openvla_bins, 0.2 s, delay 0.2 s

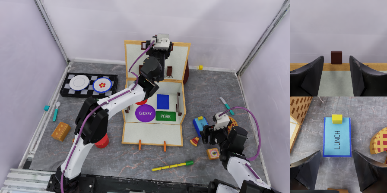R 311 169 879, -22 -43 88, 97 -20 14, 66. L 57 -247 773, 5 -97 24, 100 5 -2, 50. Camera 884, 2 -55 -83

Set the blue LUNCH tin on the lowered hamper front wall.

127 131 136 128 128 128 194 128 128 128 128 128 128 145
